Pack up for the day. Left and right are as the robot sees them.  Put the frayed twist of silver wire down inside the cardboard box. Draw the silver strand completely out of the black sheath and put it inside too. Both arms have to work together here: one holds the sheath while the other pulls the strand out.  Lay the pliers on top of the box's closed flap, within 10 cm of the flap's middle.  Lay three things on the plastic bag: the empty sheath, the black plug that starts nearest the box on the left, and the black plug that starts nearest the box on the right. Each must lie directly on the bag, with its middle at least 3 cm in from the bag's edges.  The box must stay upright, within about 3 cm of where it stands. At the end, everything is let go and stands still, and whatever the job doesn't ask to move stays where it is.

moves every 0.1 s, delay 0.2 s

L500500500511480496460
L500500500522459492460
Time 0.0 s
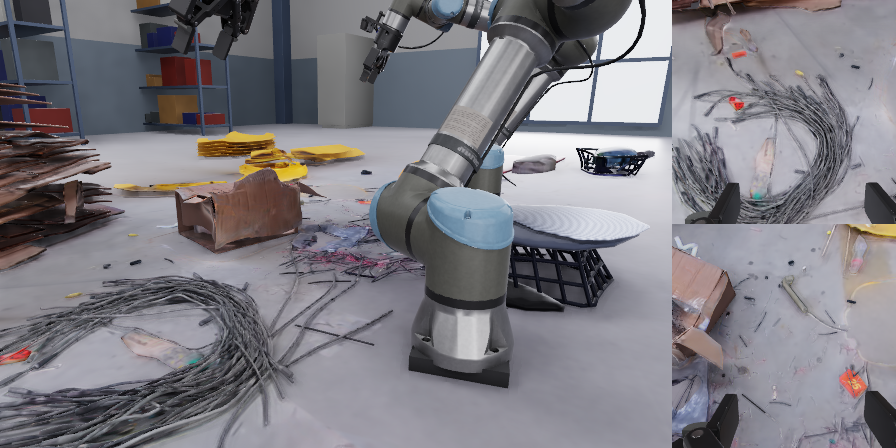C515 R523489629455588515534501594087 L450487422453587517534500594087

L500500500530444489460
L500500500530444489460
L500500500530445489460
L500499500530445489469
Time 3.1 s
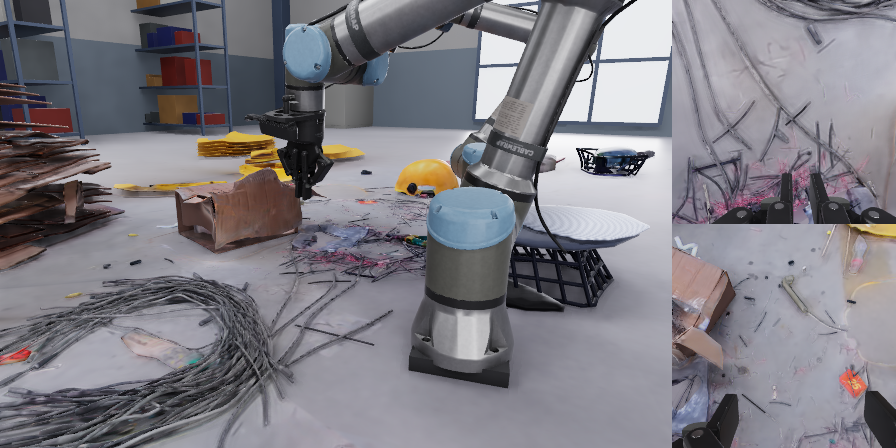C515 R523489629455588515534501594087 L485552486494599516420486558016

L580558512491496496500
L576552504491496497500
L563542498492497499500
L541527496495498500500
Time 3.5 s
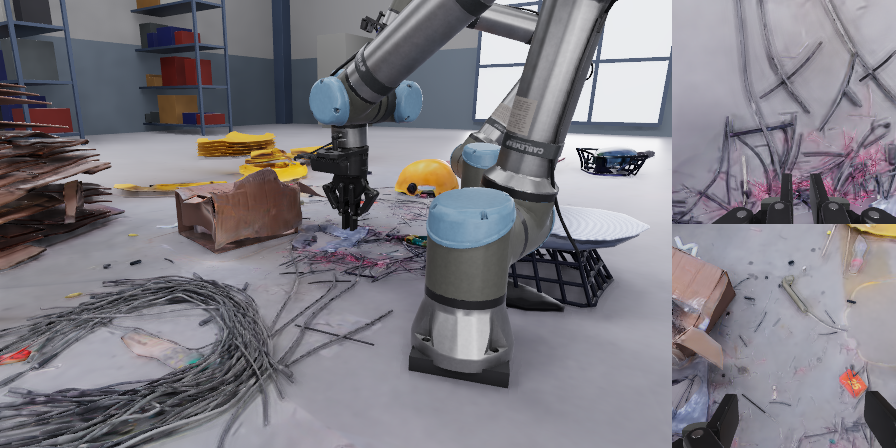C515 R523489629455588515534501594087 L511572492500600506417496556016

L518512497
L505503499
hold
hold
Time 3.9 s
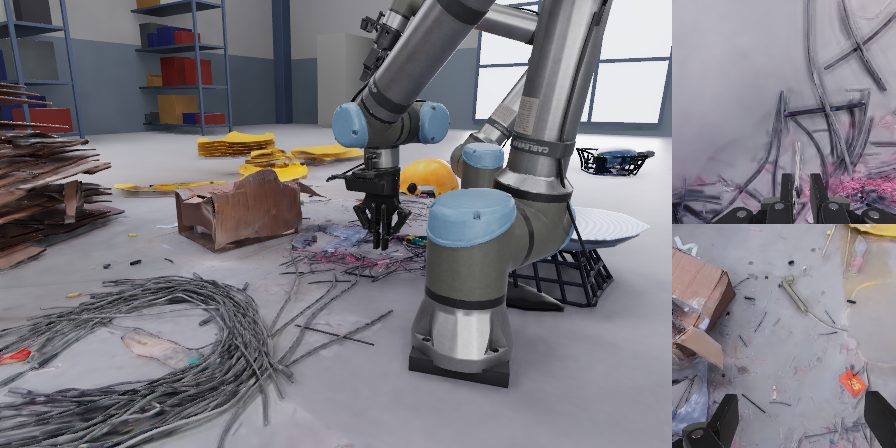C515 R523489629455588515534501594087 L525581491500600500416500554016

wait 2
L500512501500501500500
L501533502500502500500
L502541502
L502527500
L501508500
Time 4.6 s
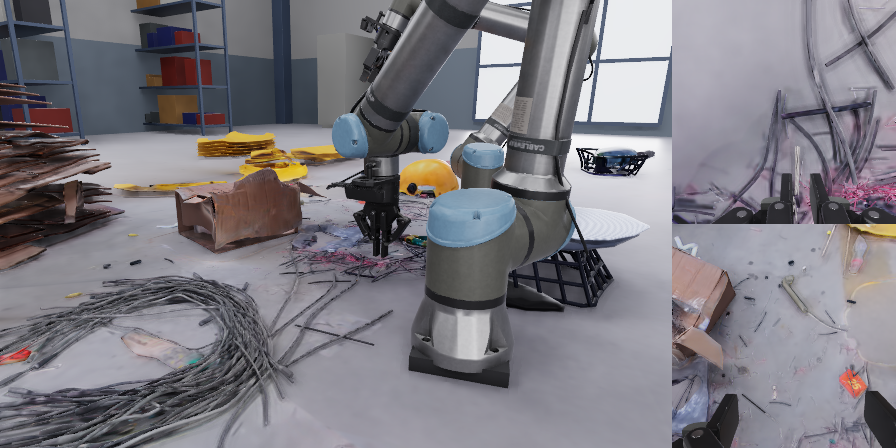C515 R523489629455588515534501594087 L525587492500600500416500555016

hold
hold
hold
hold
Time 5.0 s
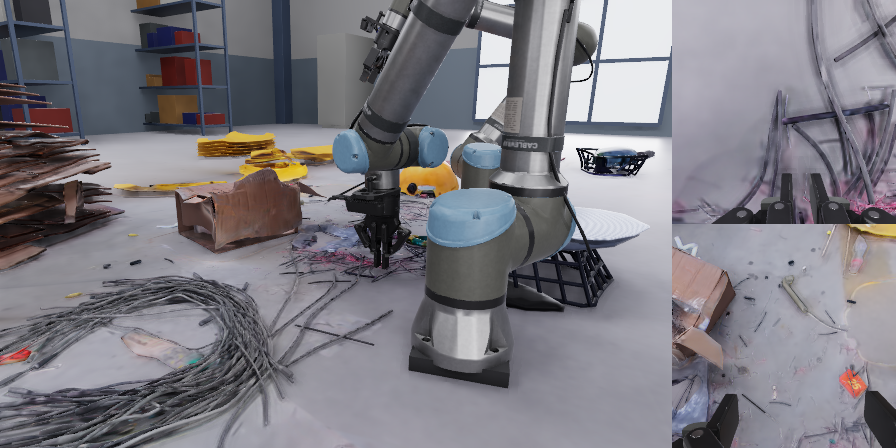C515 R523489629455588515534501594087 L525592492500600500417500555016

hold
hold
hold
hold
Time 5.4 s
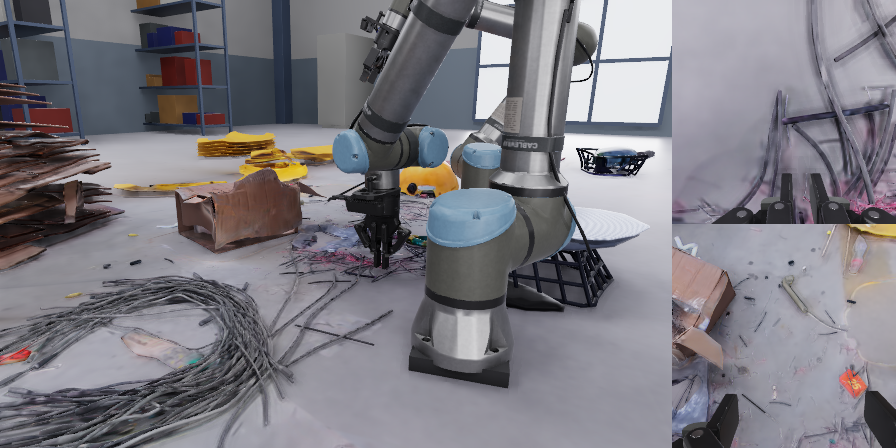C515 R523489629455588515534501594087 L525592492500600500417500555016

L500489503
L499477507
L497467525
L496467539
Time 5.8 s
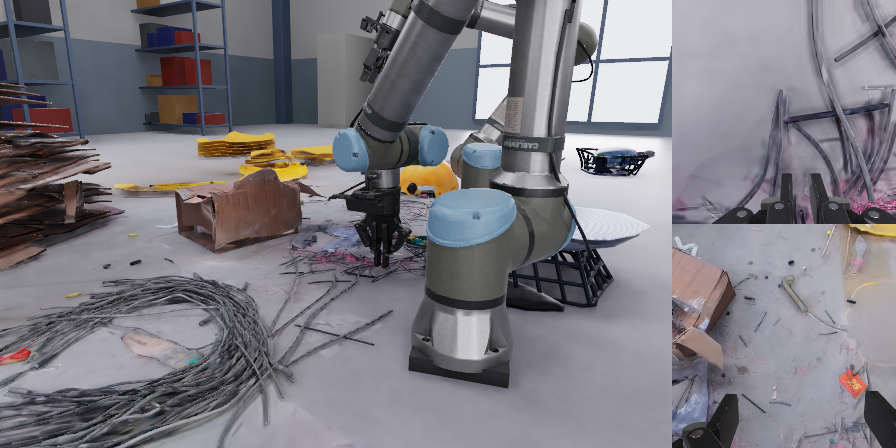C515 R523489629455588515534501594087 L525590492500600500417500555016

L495467549
L495468548
L497479531
L499492513
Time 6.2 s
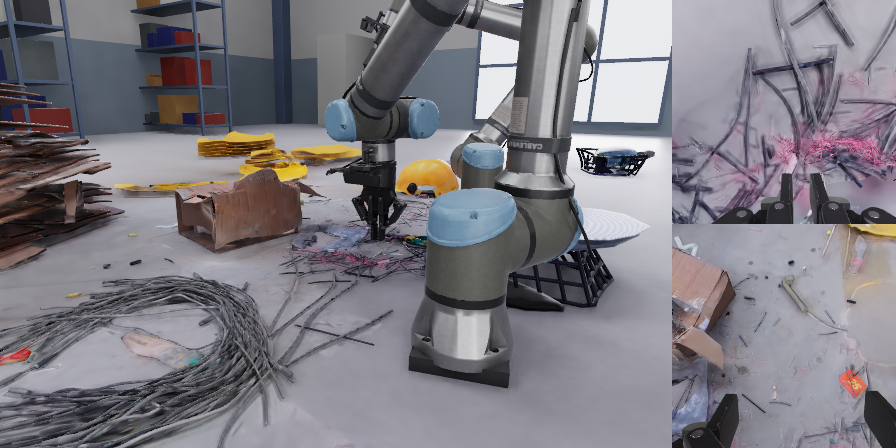C515 R523489629455588515534501594087 L524578506500600500417500555016

hold
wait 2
L500512504500498500500
L500536511500491500500
L501558516500485500500
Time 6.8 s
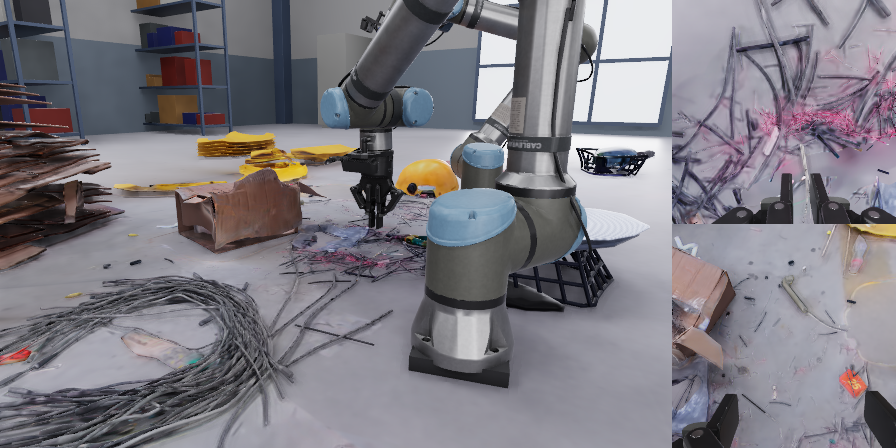C515 R523489629455588515534501594087 L523574511500600500416500555016

L502555513499485500500
L502530506499492500500
L501508501
hold
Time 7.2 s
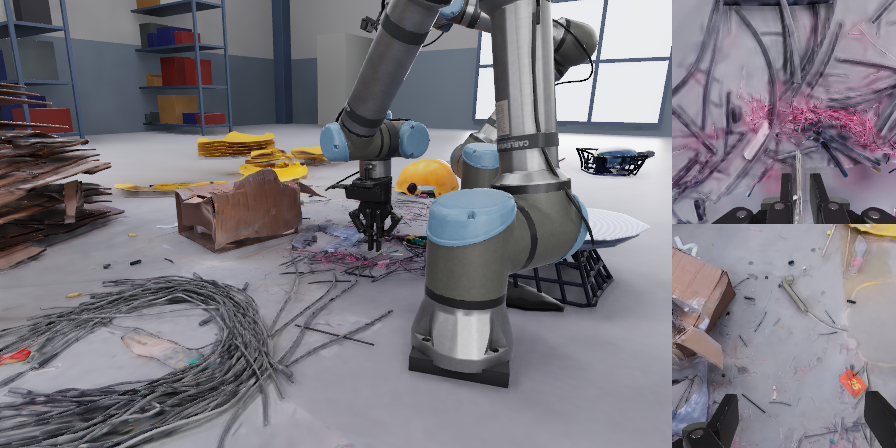C515 R523489629455588515534501594087 L524591516500600500409500542016

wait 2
L500501500
hold
L500502499
L500503499
L500503499
L500503500
L500502500
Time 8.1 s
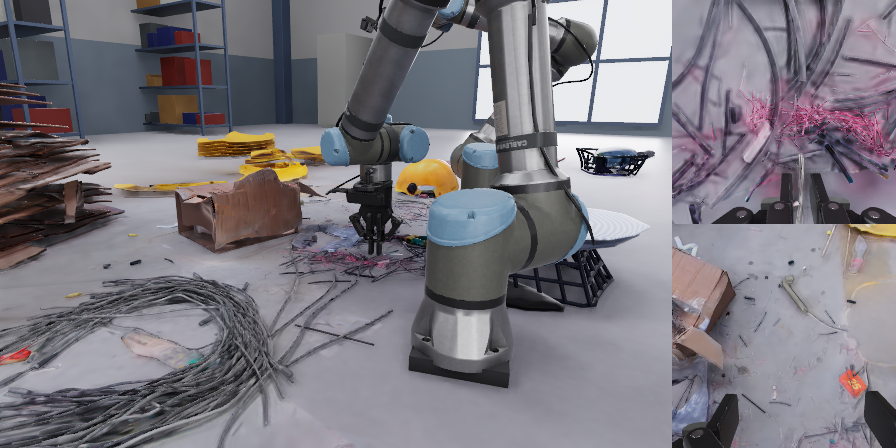C515 R523489629455588515534501594087 L524592516500600500409500541016

L500502500
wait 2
L500501500
L500501500
L500501500
hold
L500501500
hold
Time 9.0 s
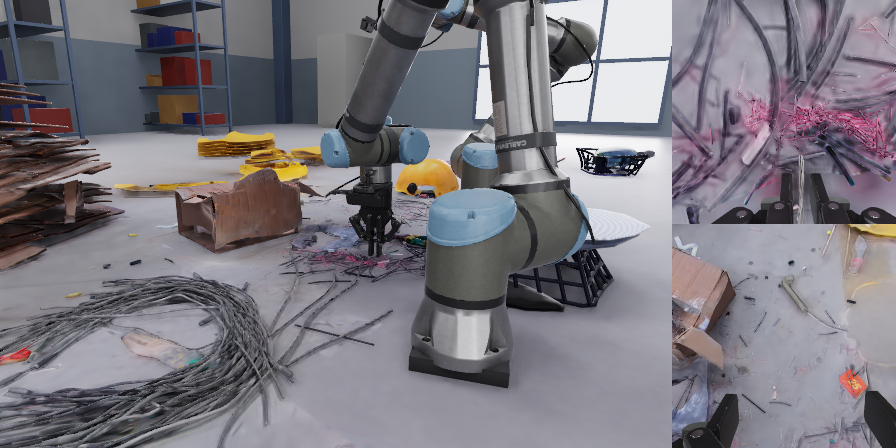C515 R523489629455588515534501594087 L524593516500600500409500541016

hold
L500501500
hold
hold
hold
L500501500
hold
hold
hold
hold
L500501500
hold
hold
hold
L500501500
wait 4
L500499500
L500498500
L501497500
L501497500
L500498501
hold
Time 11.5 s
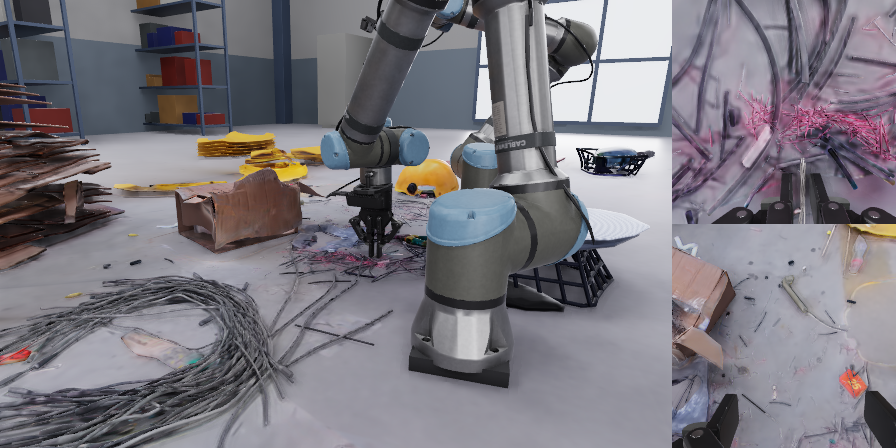C515 R523489629455588515534501594087 L524594516500600499409500541016

L499500501
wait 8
L500500500500500500484
L500500500500500500484
L500500500500500500484
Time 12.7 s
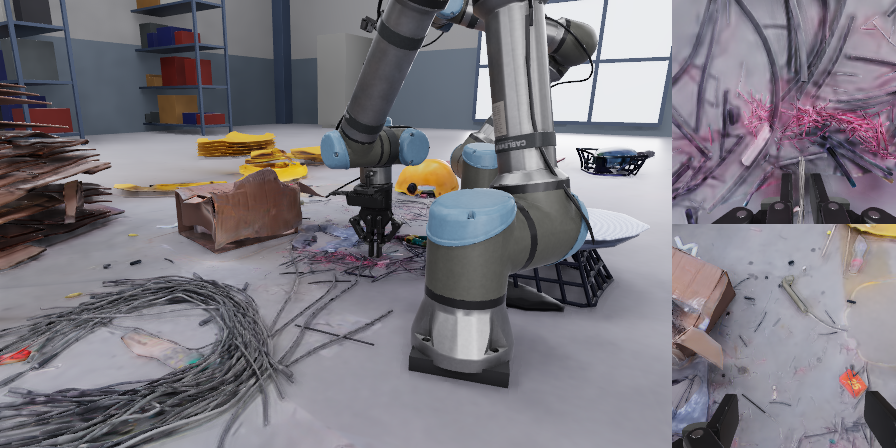C515 R523489629455588515534501594087 L524594516500600500409500541016

L500500500500500500495
L500500500500500500495
L500500500500500500495
L498487500
L497474500
L478463504499501500495
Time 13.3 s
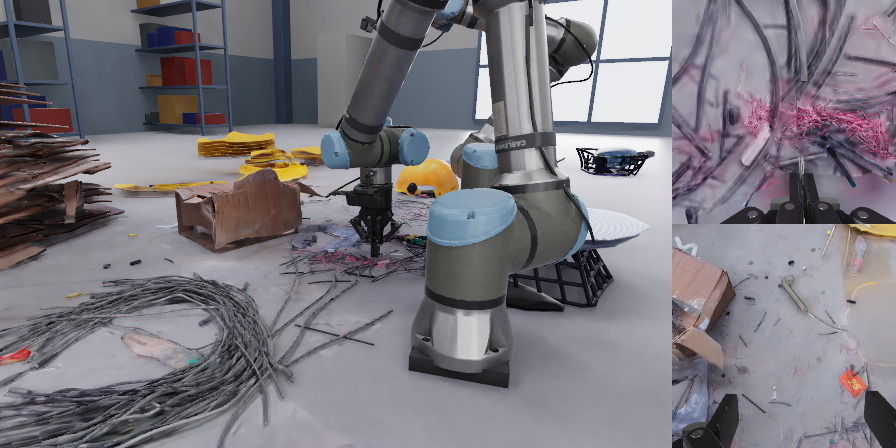C515 R523489629455588515534501594087 L524594516500600500409500541005

L461464507498502500495
L447464510497502500495
L448464509497502500495
L448464510497502500495
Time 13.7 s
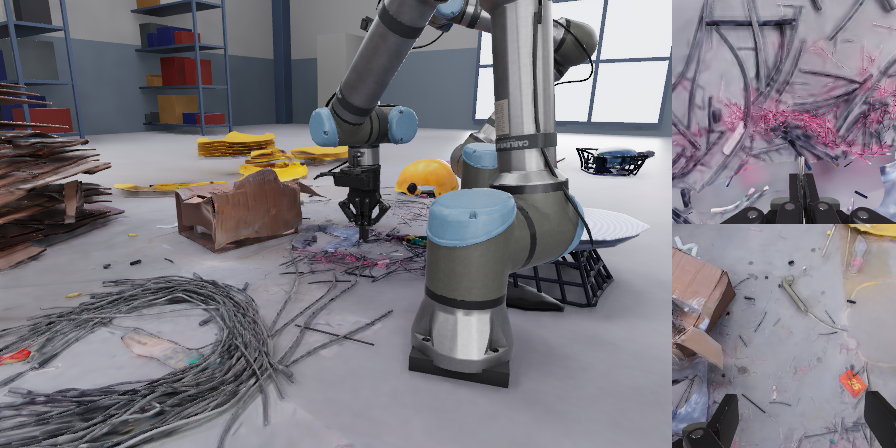C515 R523489629455588515534501594087 L515582518500600498409501542005

L448465509497502500495
L448465509497502500495
L448465509497502500495
L448465509497503500495
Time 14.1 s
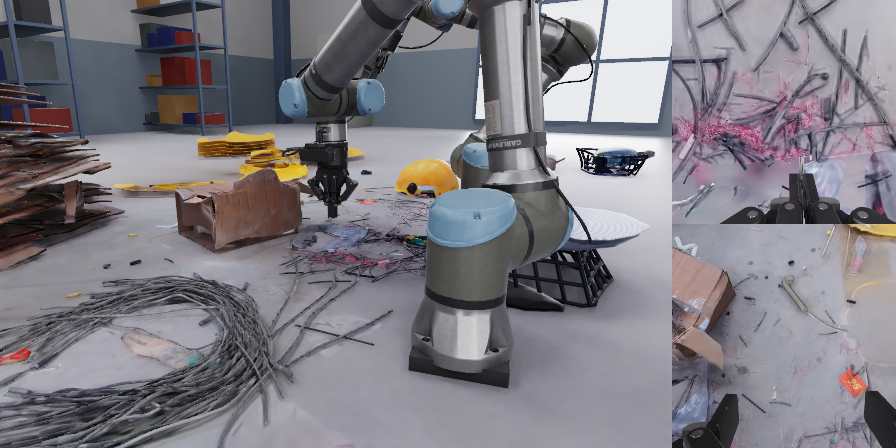C515 R523489629455588515534501594087 L495569521500600494410502544005

L448466509497503500495
L448466509497502500495
L448466509496502500495
L448465509496502500495
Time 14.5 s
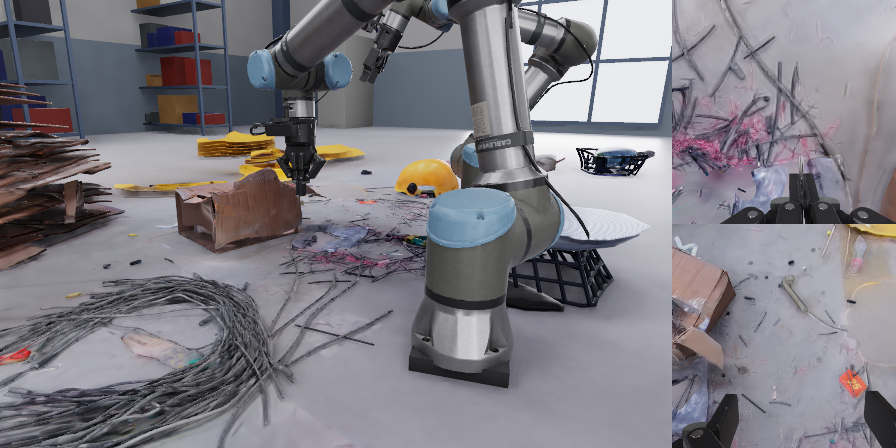C515 R523489629455588515534501594087 L476556525499600491412504547005

L448465509497502500495
L448465509497502500495
L448466509497502500495
L448466510497503500495
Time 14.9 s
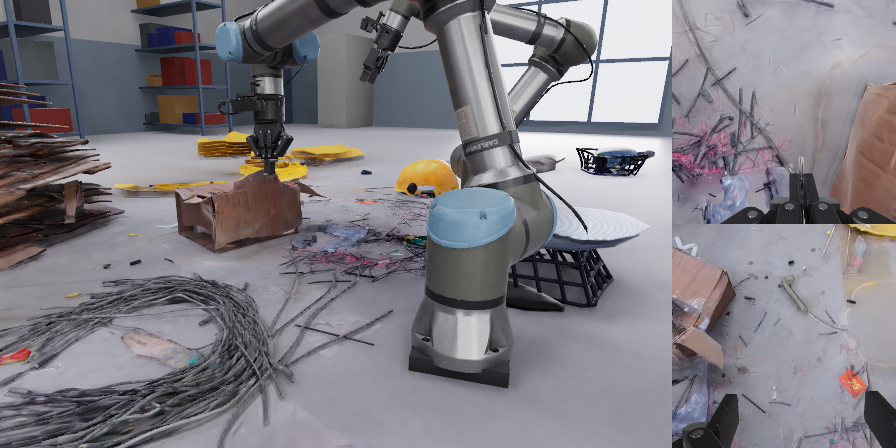C515 R523489629455588515534501594087 L457543528499599487413505549005

L449466509497502500495
L449465509497502500495
L448465509497502500495
L467479506
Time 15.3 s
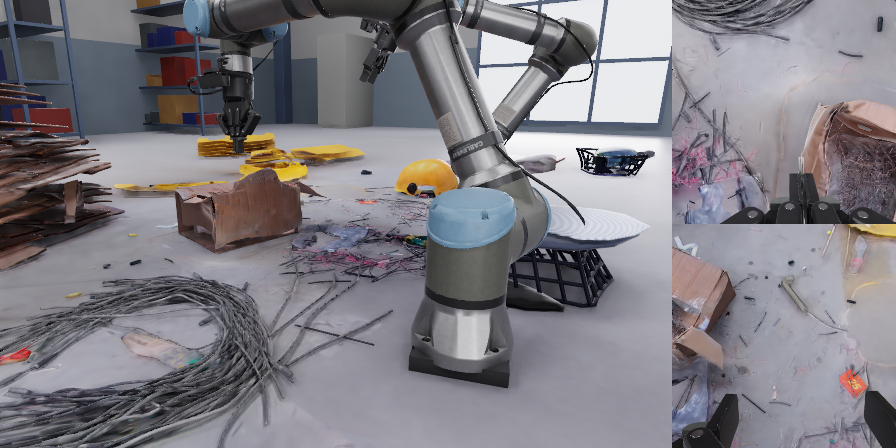C515 R523489629455588515534501594087 L438530532498599483414507551005

L486492502
L502502499
hold
hold
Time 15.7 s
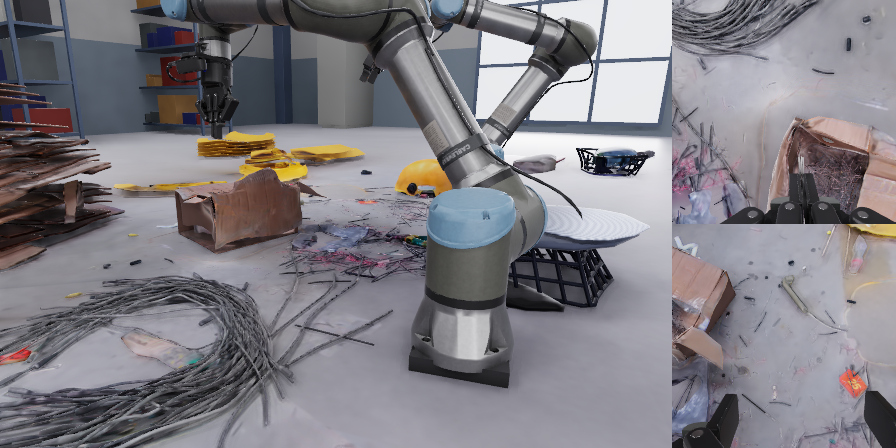C515 R523489629455588515534501594087 L427523534498598481415508553005

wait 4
L497527515
L495587544
L499643567
L502609548
L506576529
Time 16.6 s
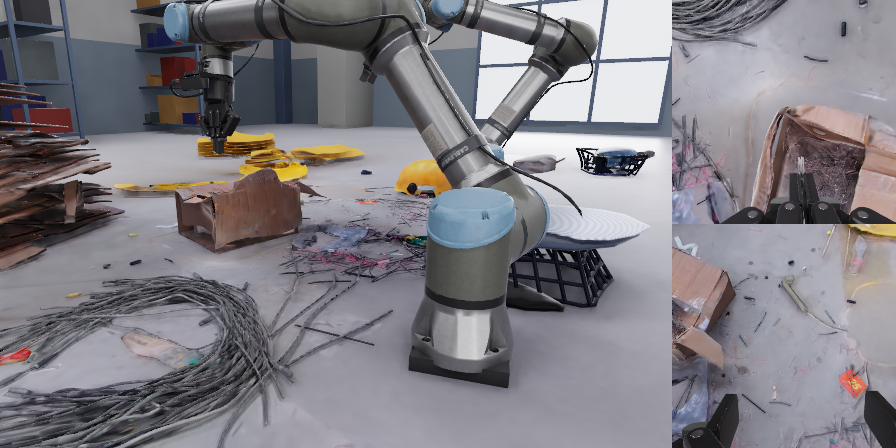C515 R523489629455588515534501594087 L426540543497598481415508553005

L503530510
L503524508
L500502500
hold
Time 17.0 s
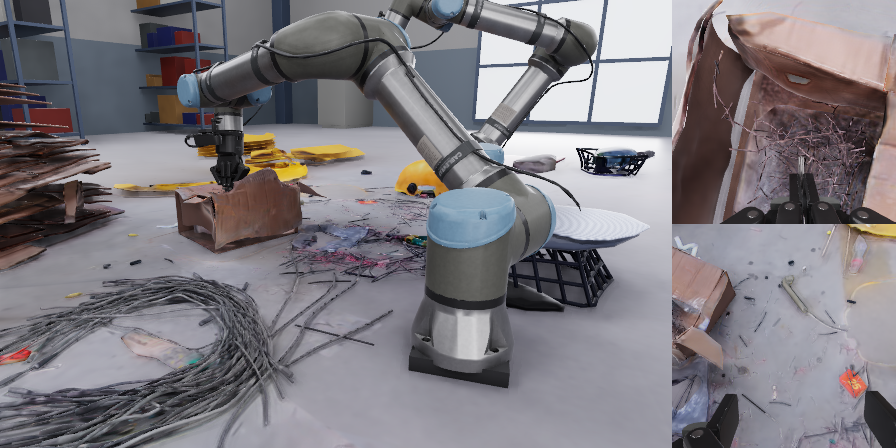C515 R523489629455588515534501594087 L427567554498598481415508553005

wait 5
L500500500500500500514
L500500500500500500514
L500500500500500500514
L500500500500500500505
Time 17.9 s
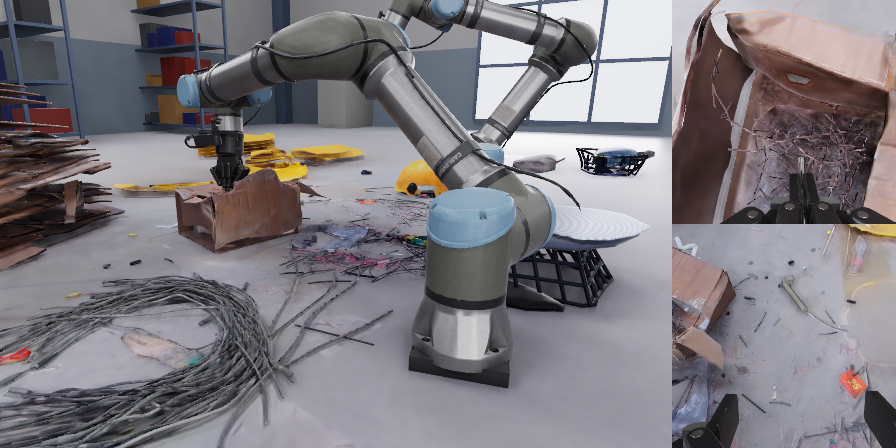C515 R523489629455588515534501594087 L427567554498598481415508553009

L500489502
L500478504
L491468495503499500500
L484467485507499499500
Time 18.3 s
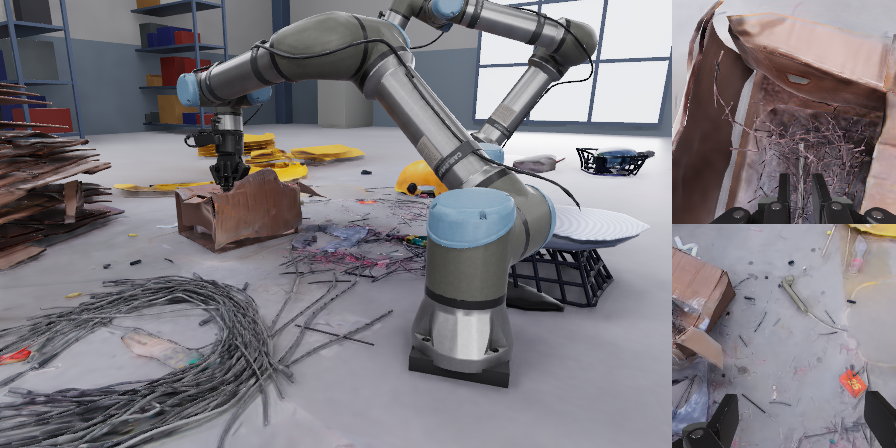C515 R523489629455588515534501594087 L427565554498598481415508553019

L475467473510499499500
L472468471511499499500
L470469469510499499500
L470468468510499499500
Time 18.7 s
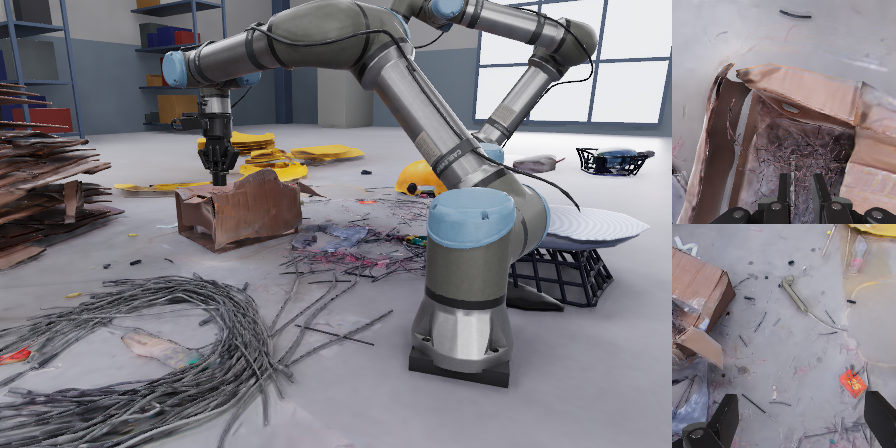C515 R523489629455588515534501594087 L421554548499599489415505552019

L482479480507500500500
L493490491503500501500
hold
hold
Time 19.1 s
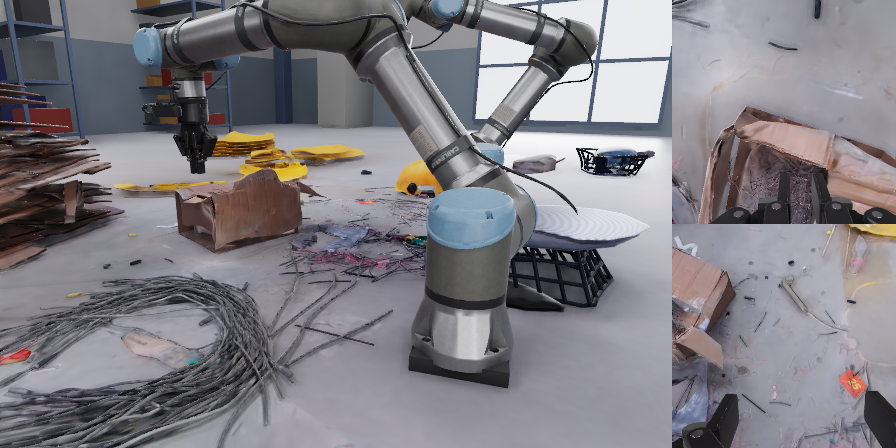C515 R523489629455588515534501594087 L412545539500600500414500552019

hold
hold
hold
hold
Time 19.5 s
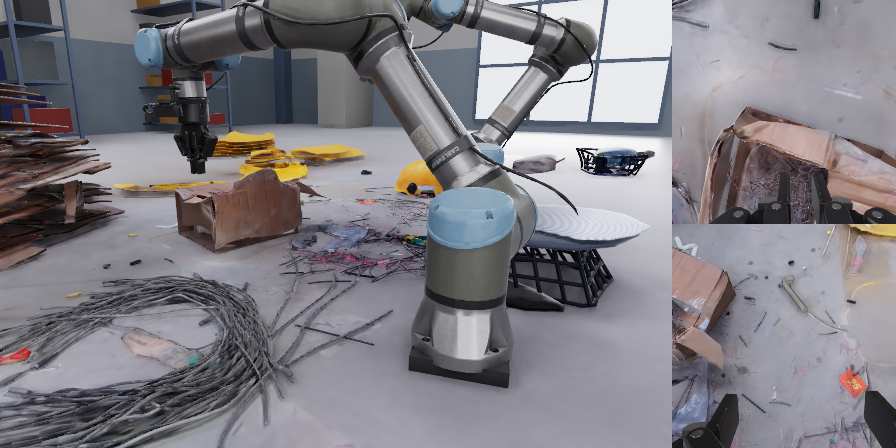C515 R523489629455588515534501594087 L412545539500600500414500552019

L476523482
L427573436
L433569439
L423590412
